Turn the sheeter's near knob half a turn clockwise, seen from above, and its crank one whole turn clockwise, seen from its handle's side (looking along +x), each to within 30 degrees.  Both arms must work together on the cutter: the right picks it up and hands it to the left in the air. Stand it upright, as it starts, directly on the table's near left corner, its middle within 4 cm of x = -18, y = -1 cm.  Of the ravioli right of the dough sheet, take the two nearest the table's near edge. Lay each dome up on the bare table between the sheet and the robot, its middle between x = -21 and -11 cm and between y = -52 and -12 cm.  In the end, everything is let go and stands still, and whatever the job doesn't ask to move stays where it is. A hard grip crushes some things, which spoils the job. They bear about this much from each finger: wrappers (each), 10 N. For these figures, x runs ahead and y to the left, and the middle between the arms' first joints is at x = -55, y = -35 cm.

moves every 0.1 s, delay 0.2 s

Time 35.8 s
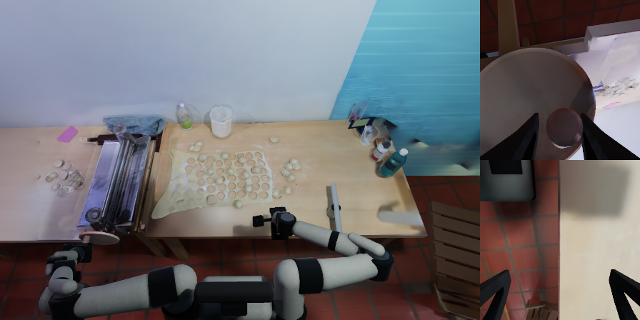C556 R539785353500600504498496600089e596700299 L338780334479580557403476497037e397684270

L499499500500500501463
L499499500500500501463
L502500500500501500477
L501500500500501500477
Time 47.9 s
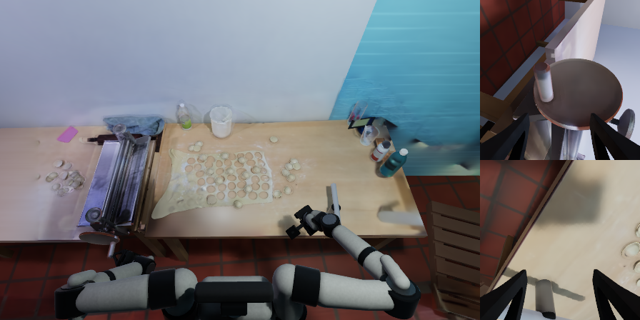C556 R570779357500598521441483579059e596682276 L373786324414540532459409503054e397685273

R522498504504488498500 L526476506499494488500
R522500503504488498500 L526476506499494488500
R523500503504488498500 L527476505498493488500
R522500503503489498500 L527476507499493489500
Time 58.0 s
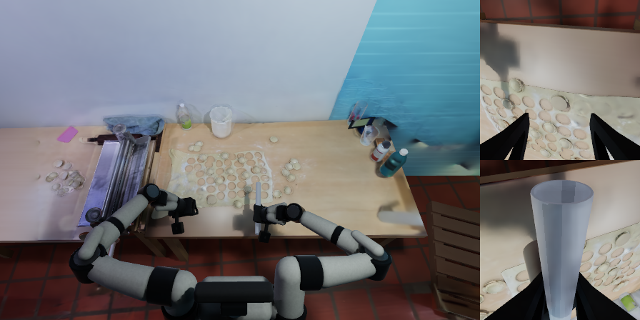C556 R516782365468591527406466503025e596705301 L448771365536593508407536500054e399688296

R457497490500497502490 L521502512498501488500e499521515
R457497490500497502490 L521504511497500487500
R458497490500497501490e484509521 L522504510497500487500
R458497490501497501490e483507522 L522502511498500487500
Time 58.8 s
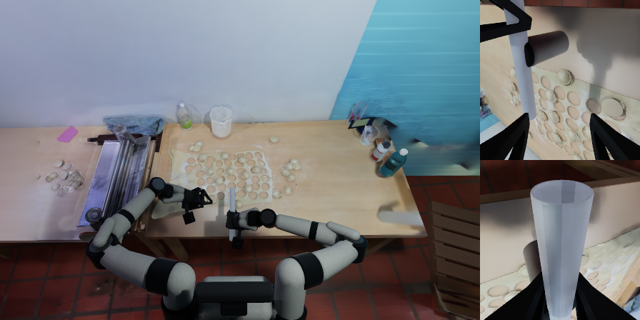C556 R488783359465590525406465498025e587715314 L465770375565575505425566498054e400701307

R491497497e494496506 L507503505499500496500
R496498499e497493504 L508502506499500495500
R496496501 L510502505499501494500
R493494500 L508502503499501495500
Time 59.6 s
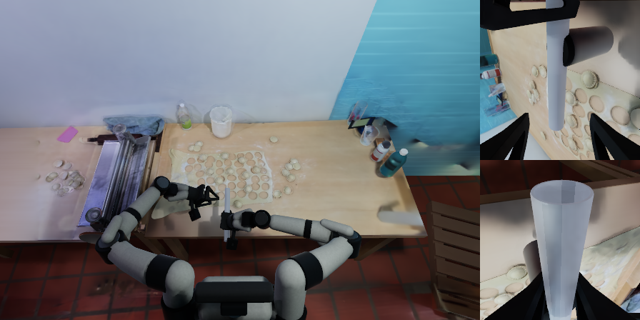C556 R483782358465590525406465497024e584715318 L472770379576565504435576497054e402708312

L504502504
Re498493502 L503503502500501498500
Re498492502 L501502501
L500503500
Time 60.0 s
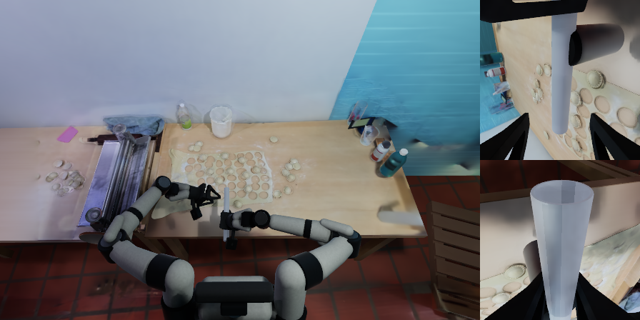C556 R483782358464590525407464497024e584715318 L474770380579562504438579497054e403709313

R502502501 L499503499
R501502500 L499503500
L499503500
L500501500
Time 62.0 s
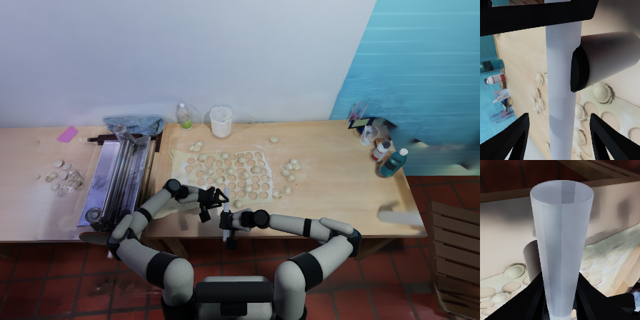C556 R483782358465590525407464497024e583713318 L482777380579561502439579498054e406716316

L507507499
L506507499
L505506499
L505507499499500501500
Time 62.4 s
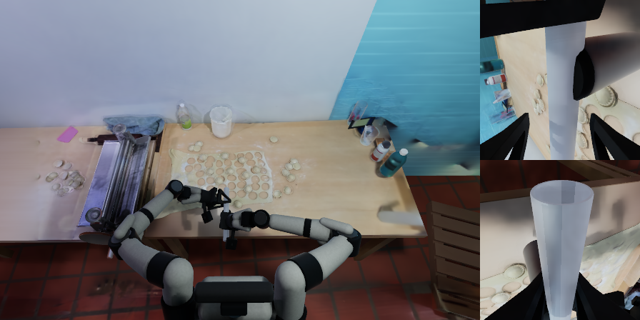C556 R483782358465590525407464497024e583713318 L485778380580560502440580499054e407717317

L505506499
L504505499
L500505499
L499505499
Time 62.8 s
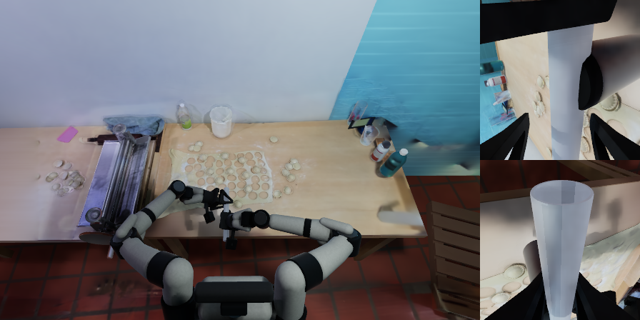C556 R483782358465590525407464497024e583713318 L487779380580560501440580499054e407718318

L499504500
L499504500
L500503500
hold
hold
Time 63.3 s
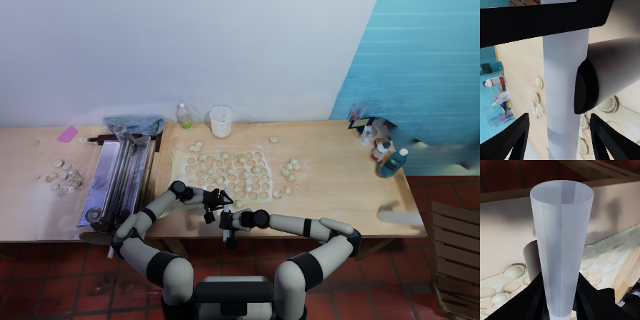C556 R483782358465590525407464497024e583713318 L487780379579561501439579498054e407718318

hold
L500500500501501500460
L500499500501501500460
L501499500500500499460
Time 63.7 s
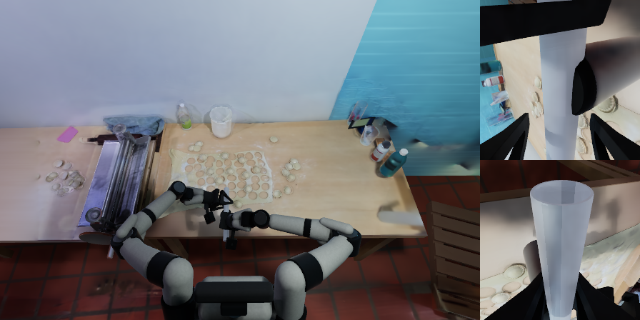C556 R483782358465590525407464497024e583713318 L487781379579561501439579498047e407718318

L501498500500500500476
L500499500500500500476
L500498501500500499476
hold
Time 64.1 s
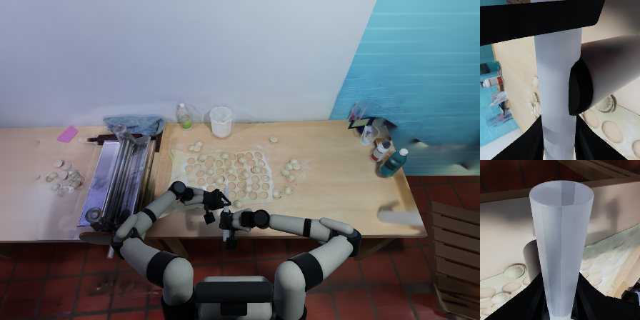C556 R483782358465590525407464497025e583713318 L486781379579562501438579499024e407718318

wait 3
R501500500500499500540
R500500500500499500540
R501500500500500499538
R502502499499500499517 L501498501
R502503499 L501497501
R502502499 L501497501
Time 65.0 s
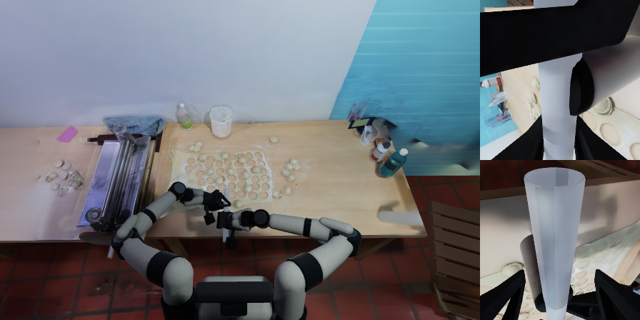C556 R482781358464590526407463496064e583713318 L486782379579562501438579498024e407719318

L500497501
L500498502
R509488498499501499500
R516475496499502499500
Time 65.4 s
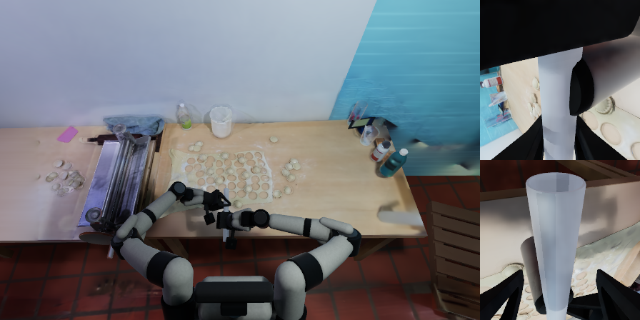C556 R482781358464590525407464496066e584712318 L486782379579562501438579498024e407719318

R519471498
R522488508499508499500 L485500500500494500490
R523503514496513498500 L470500499500488500490
R520506516496513498500e501489497 L464503497499487501490
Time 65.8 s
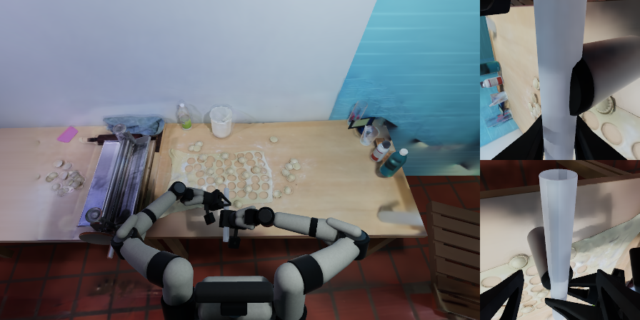C556 R486773357464590524407464499066e586707315 L486782379579561502439579498024e407718317

R521508518496513499500e500490498 L463506495498487501490
R522509519496513499500 L465504494499486499490
R520510517496512499500 L469502494499487499490
R520511517496513499500 L464505495499486500490
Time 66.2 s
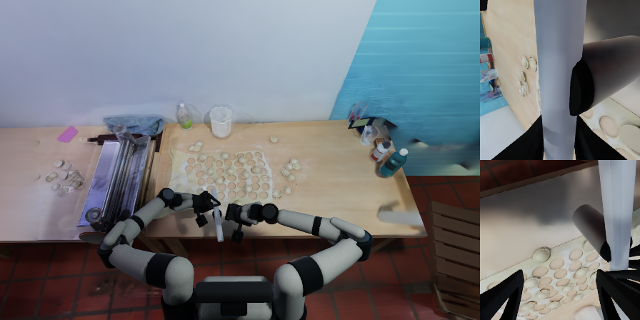C556 R494775363471592525407466517066e587704313 L473782379577562516439578488024e400713309

R522511520496514499500 L464504495499485499490
R521512518495513499500 L468503494498487499490
R521513517495513499500 L466505494498487500490
R521512517495514499500 L465503495499486500490e491491478
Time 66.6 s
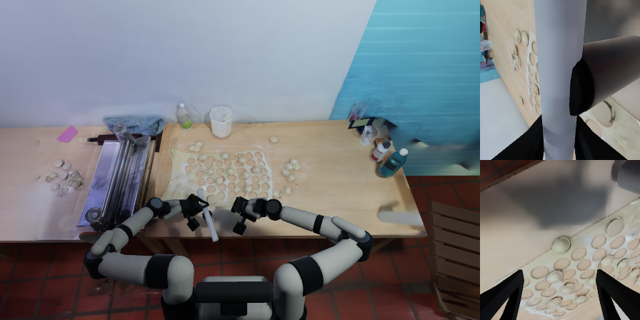C556 R503779372477594524412470537066e587704313 L458783378572562531443578475024e395707299

R520512516495513498500 L467503494499487500490e492492479
R518512516495513499500 L464505494499486500490
R518512517495513499500 L464505494499485499490
R519512516495512499500 L467504495499487500490
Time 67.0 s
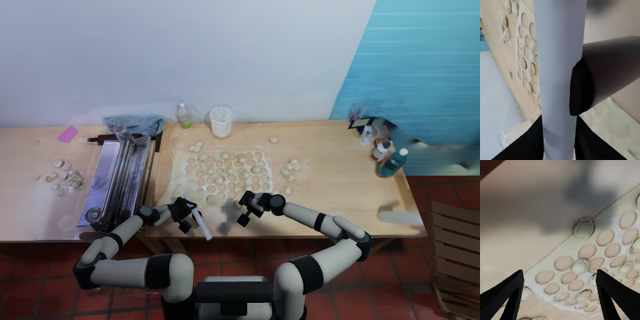C556 R510783378483596522419474552066e587706314 L446783377566562542448579467024e393703293

R519512516495513499500 L467504495498487500490
R519512517495514499500 L466503495499486499490
R518512515495512499500 L467503494499487500490
R517512515495512499500 L466504493499487500490
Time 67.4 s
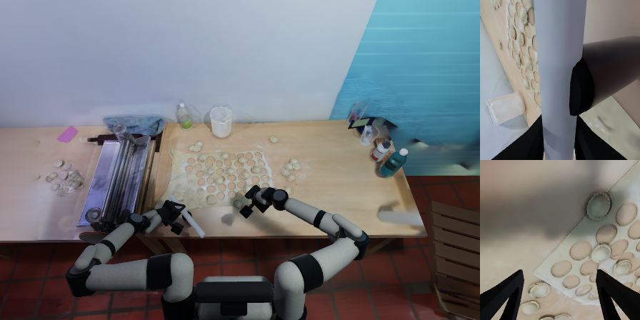C556 R519787386489598518431480569066e586709316 L431783376556561555456579457024e392699288

R518513517495514499500 L464504494499486499490
R517512516495513499500 L465504495499486500490
R519513516495513499500 L464509495499486501490
R521515519494515499500 L463513495499486501490
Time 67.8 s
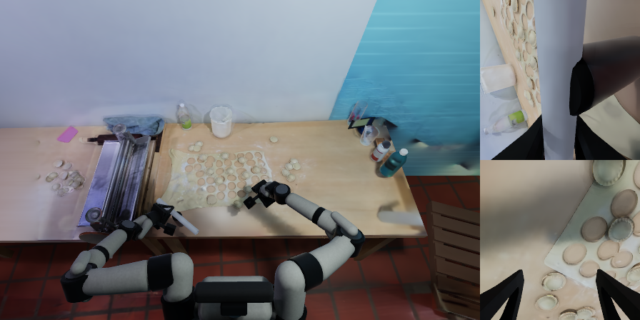C556 R526791393493599514442485580066e584712319 L421784375548561563464579451024e392696284

R517512514495512499500 L472513495498489500490
R514512512495511500500 L481516495498493500490
R514512513495511500500 L486516497499496500490
R517511515496512499500 L486517497499496500490
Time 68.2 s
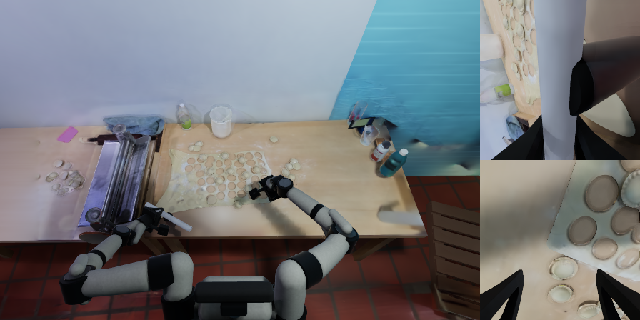C556 R534795400497600508457491590066e581715322 L409787374537562569471579446024e392696283

R509508507497507499500 L492511498
R505507506498505500500 L494508500
R506507507498506500500 L494507501501498500490
R509507507497506499500 L493509500
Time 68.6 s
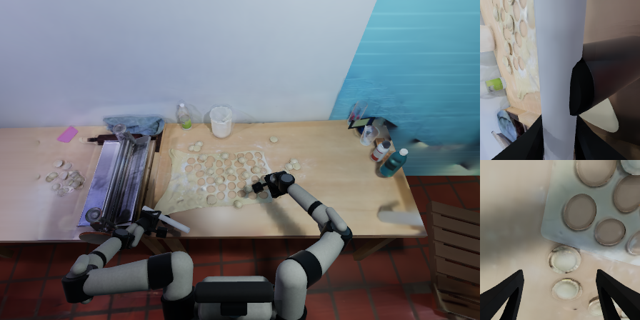C556 R539798405499600504469496595066e578718324 L406792373535562570473578444024e391698284

R508507504497505499500 L495509499
R504505504499504499500 L495508499499499501490
R503504504499503500500 L496505499
R504504503499503500500 L496505499
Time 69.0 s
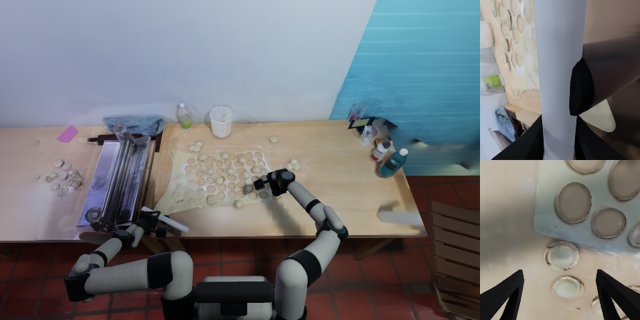C556 R542799407499600501476498597066e576720326 L404794373534562571474579444024e391700285

R505505502 L495506499500498501490
R504505502499502499500 L496505499e496505497
R504505502498503499500 L497505499e496505497
R503503502 L497508493
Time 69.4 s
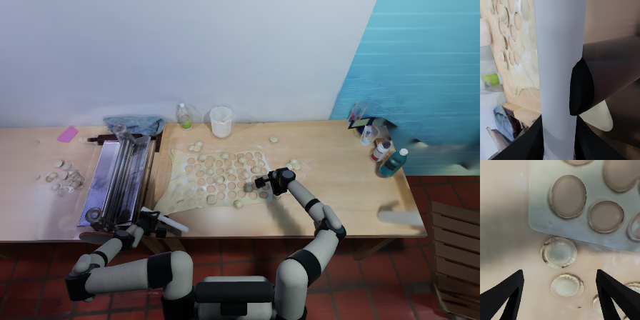C556 R543800409499600501480499598066e574720327 L403795374533561572474579444024e391701286

R501502501 L496511490496499500490
R501502499 L498507493
R501502499 L498505495
R501502499 L498505496
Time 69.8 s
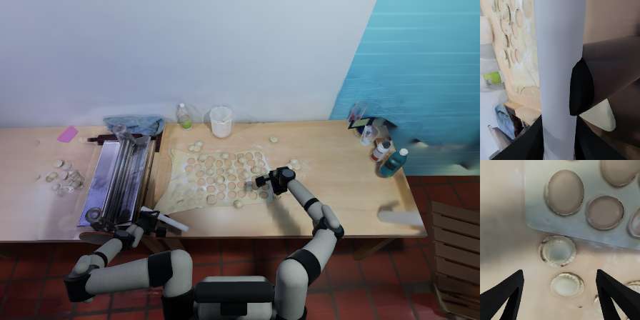C556 R544800410499600499482500598066e573721328 L403796375533561572475580445024e390703285

R501502499 L498504496
L499504496
L499503497
L499503497
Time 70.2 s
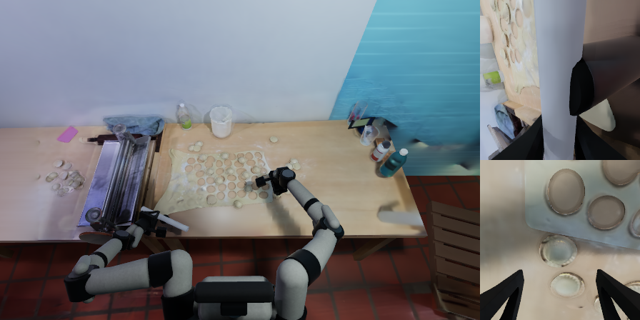C556 R544801409500600499482501598066e573721328 L403796375533561572475579445024e390703285

L499502498
L499502498
L500502498
L501502498
L500502498
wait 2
R505514499 L500501499500500500532
R510528498 L500501499500500501532
R510528498 L501500500500500501528
R505520500 L497489491497500502508
R499510504 L493482483494500503500
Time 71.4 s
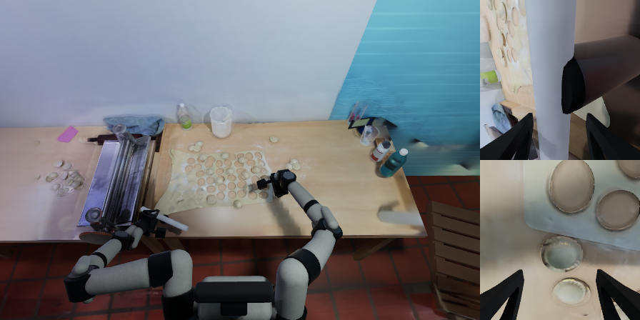C556 R547808408501600498482502598066e573724328 L402797374532562572475579443050e390702285

R497507506503499501500 L488478483495500503500
R499503505 L493484493
R501505503 L499489492497500501500
R501505503 L502490490496500501500
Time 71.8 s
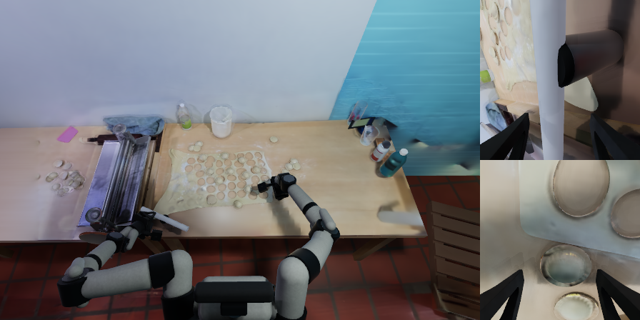C556 R547812408500600498481502598066e571727328 L399791368529568567472574438054e391695281

R500505504 L500487491497500501500
R499503504 L497487495499500501500
R499502504 L500491495498500501500
R499501504 L502494495
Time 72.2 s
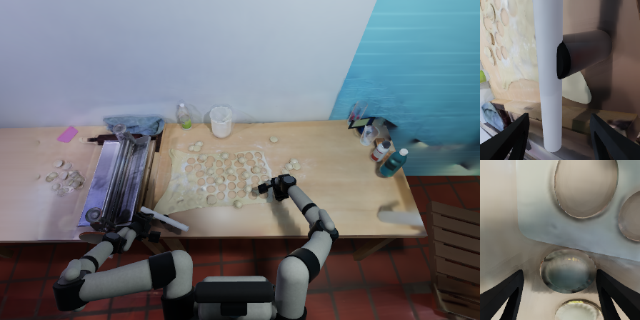C556 R548815408501600498481502598066e571728328 L398788364528571564470570435054e392690279

R499501504 L502493497
R499502503 L501493497499500500500
R499503503 L501493498
R500504502 L501493498
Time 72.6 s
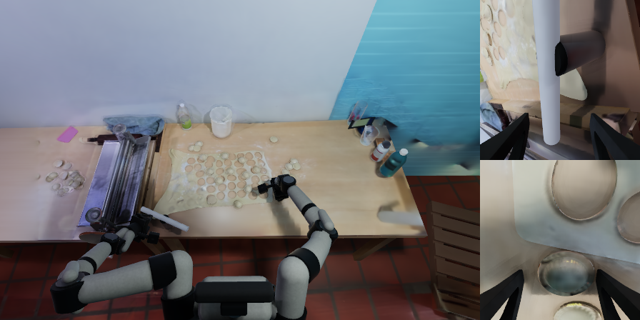C556 R548815408501600498481502598066e570728328 L398787362527574562469568433054e393687277

R499504502 L501495498500500500500
R500504501 L502496499
R499504501 L503497501
R499503501 L503497502
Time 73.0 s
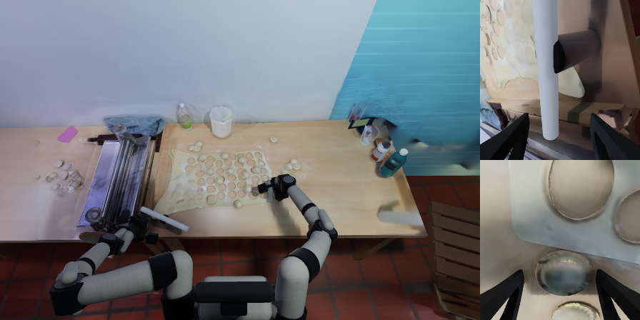C556 R548815409500600499481501598065e570728328 L398785360527574561469567432054e393685276

R499504501 L503498502
R499504501 L502498502
R500504501 L502498501
R500504500 L502499501
R499503500
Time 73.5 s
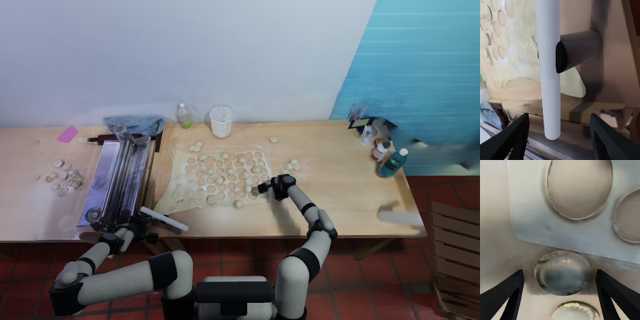C556 R548815409500600499481501598065e570728328 L398785361527574561469567432054e394685276

R499503500
R499503501
R499503501
R499503500
R500503500
R499503500501501501495
R499502500501501501495
R500502500500500500495
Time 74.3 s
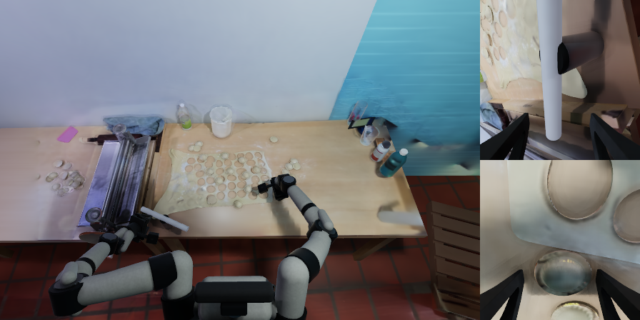C556 R548815409500600499481501598065e570728328 L398785361527574561469567433054e394685276

R501502498499500500495
R500501499500500500495
R500501499500500500495
R500501499500501500495
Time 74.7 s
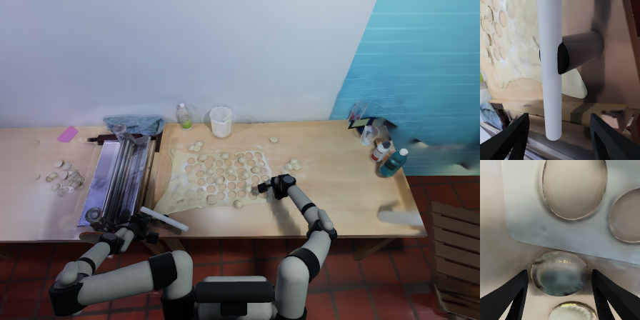C556 R547815410500600500482500598056e570729328 L398785361527574561469567433054e394685276

R500501499500500500495
R501501499500500500495
R500501499500500500495
R499501499500500500495
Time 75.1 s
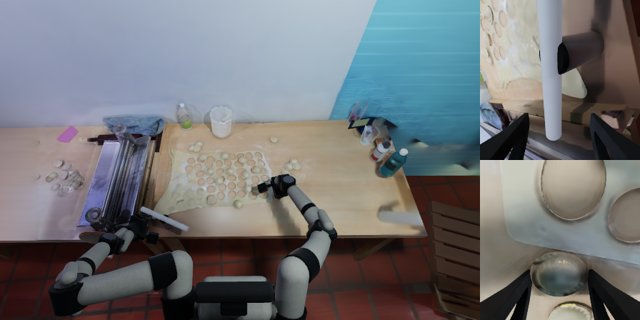C556 R547815410500600500482500598050e570729328 L398785361527574561469567433054e394685276

R500501499499500500495
R500482499499500500495
R500462499500500500495
R502467502
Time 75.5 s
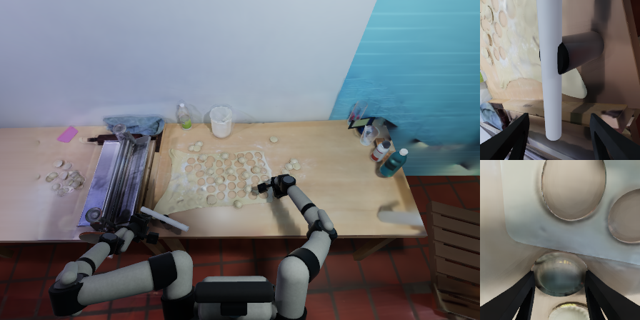C556 R547815409500600500482500598044e570728328 L398785361527574561469567432054e394685276

R507477509
R505490506501501499508
R504494503
R502494503
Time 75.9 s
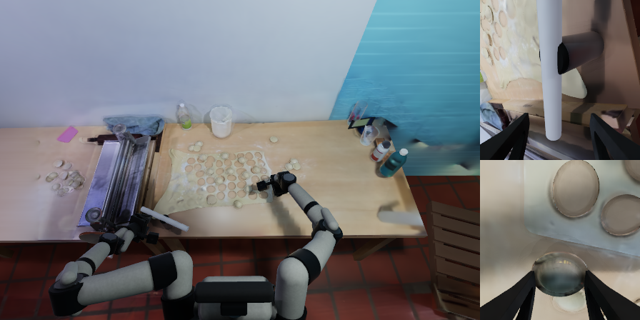C556 R546808408499600499480500598043e573724327 L398785361527574561469567432054e394685276

R502494504
R501495503
R500496502
R500497502
R500497502
R500498502
hold
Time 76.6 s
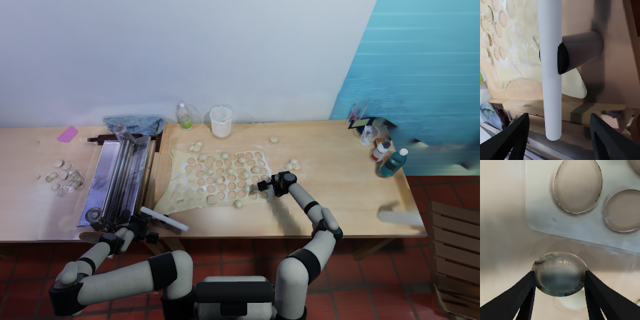C556 R547808408500600499481501598043e573724327 L398785361527574561469567432054e394685276

hold
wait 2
R490499489500497500500
R478499479500494500500
R471500473500492501500
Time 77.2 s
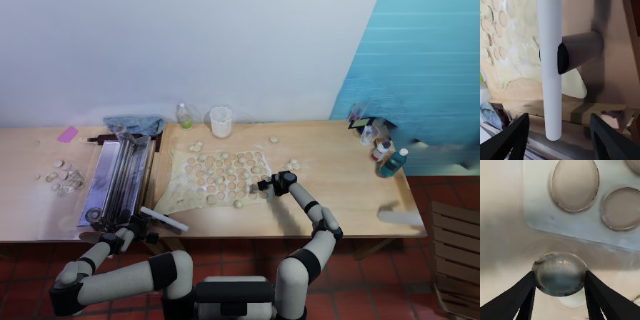C556 R547807408500600499481501598043e574724327 L398785361527574561469567432054e394685276

R474502473500493500500
R476500475501493500500
R476499476501493500500
R474499475501493500500
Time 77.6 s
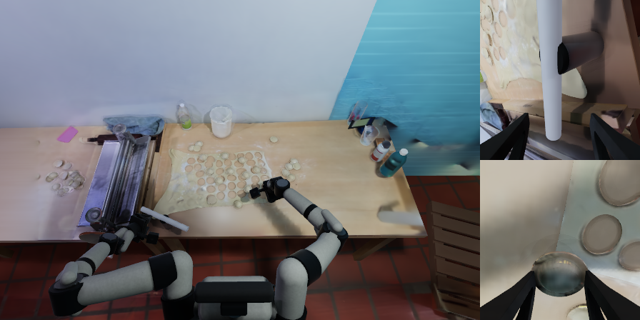C556 R536806398500600498472502596043e577722325 L398785361527574561469567432054e394685276

R474500475501492500500
R474500475501492500500
R475500476501493500500
R474499476501493500500
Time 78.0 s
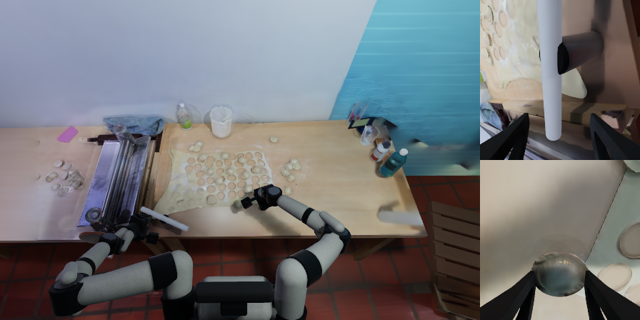C556 R525806387500600498462502592043e578721323 L398785361527574561469567432054e394685276

R475499477501492500500
R483500486502495501500
R487507490502497501500
R488512491501497500500
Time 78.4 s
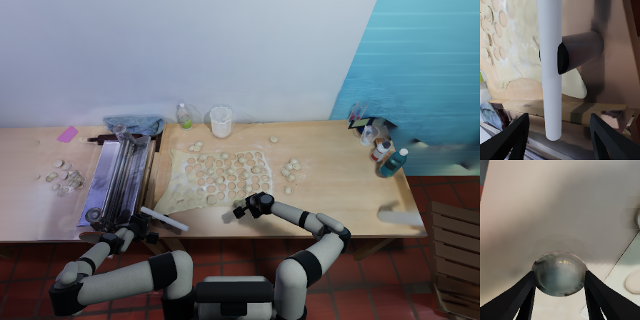C556 R516805378500600497454502589043e578720323 L398785361527574561469567432054e394685276

R486515487500496500500
R487512490500497501500
R494513494
R496513497
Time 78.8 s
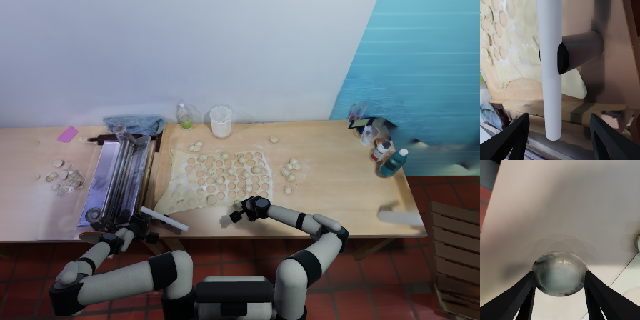C556 R513807375501600499450501587043e577722323 L398785361527574561469567432054e394685276

R498513497
R497512496
R497511496
R496511497
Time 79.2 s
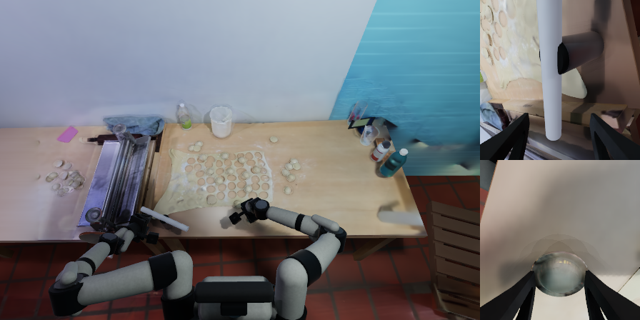C556 R512810375501600499451501587043e576724324 L398785361527574561469567432054e394685276

R496511497
R496511496
R497508496
R497505496
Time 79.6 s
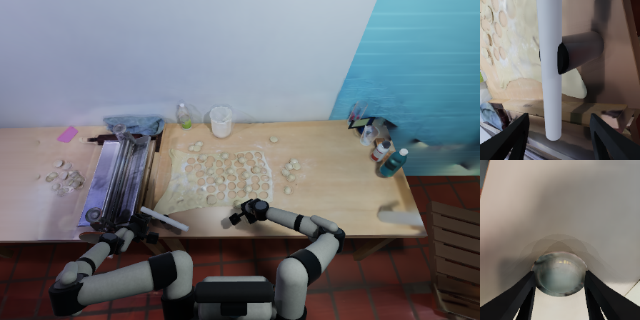C556 R512813375501600499451501587043e575725324 L398785361527574561469567432054e394685276

R497504497
R497504497
R497504497
R497504497
R497503497
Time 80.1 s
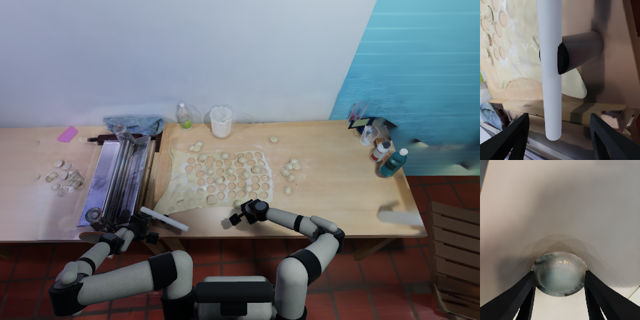C556 R512814375500600499451501587043e575725324 L398785361527574561469567432054e394685276

R498502499
hold
hold
R500500500500500500524
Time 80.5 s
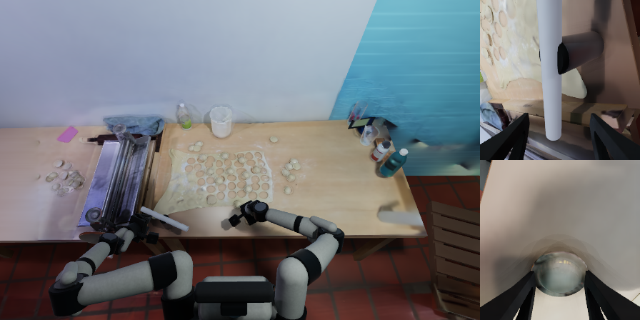C556 R512815374500600499450501586043e575726324 L398785361527574561469567432054e394685276

R500500500500500500524
R500500500500500500515
hold
hold
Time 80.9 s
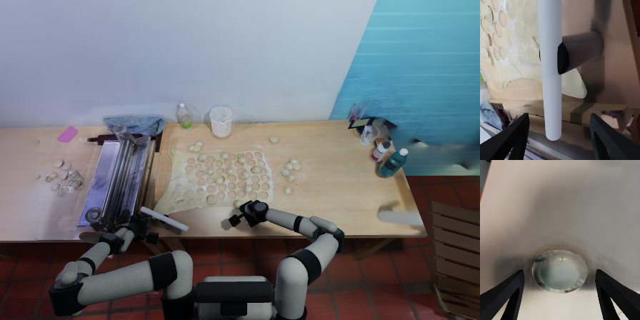C556 R512815374500600499450501586065e575726324 L398785361527574561469567432054e394685276

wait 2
R502480502
R505459504
R517463513501501499500
R530478526502504497500
